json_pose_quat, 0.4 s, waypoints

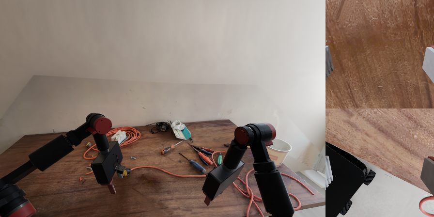R 504 -185 116, 15 11 -98, 60 -80 0, 70. L 575 199 101, -2 -16 -99, -99 12 0, 70. Base. Camera 93 1 632, 93 1 -38, 1 -100 0
{"right": {"position": [0.504, -0.185, 0.116], "rotation": [0.028, -0.944, -0.315, -0.090], "gripper": 0.070}, "left": {"position": [0.575, 0.199, 0.101], "rotation": [0.062, 0.661, -0.745, 0.054], "gripper": 0.070}, "base": [0.000, 0.000, 0.000]}

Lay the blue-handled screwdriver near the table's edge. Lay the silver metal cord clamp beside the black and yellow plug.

{"left": {"position": [0.575, 0.198, 0.101]}, "base": [0.020, -0.001, 0.000]}
